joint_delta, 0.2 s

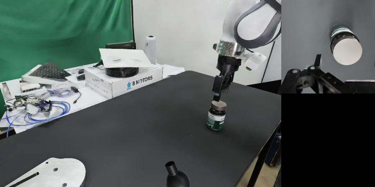R joints -2 -6 -4 -154 0 149 -10, 410 -46 143, 0 0 -100, -5 100 0, 84. Camera 198 621 463, 63 -64 -44, -72 -70 0

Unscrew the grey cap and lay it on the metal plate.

R501517503496502522503500
